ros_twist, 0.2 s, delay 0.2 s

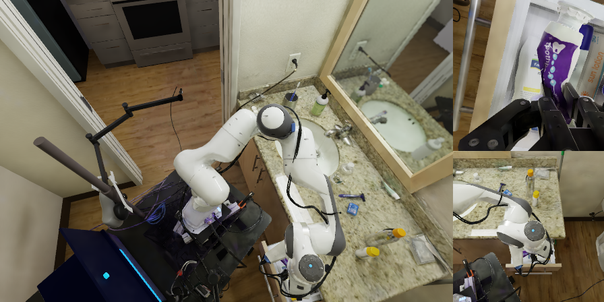R 463 37 -17, 3 12 -99, 29 95 12, 21. Camera 296 -186 996, -35 39 -85, 74 67 0

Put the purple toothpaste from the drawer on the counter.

twist: {linear: {x: 0.133, y: 0.050, z: 0.075}, angular: {x: 0.15, y: -0.04, z: 0.00}}
gripper: {position: 0.000}
